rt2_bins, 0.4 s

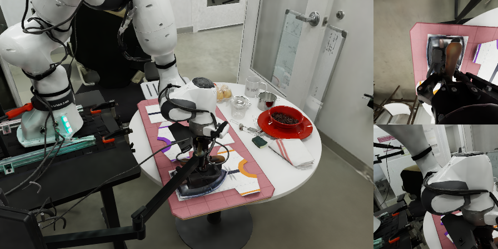R 407 -310 106, 1 -1 -100, 14 99 -1, 26. Camera -33 -1011 894, 38 71 -59, 88 -47 0

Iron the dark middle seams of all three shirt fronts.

0 150 124 128 127 129 127 255
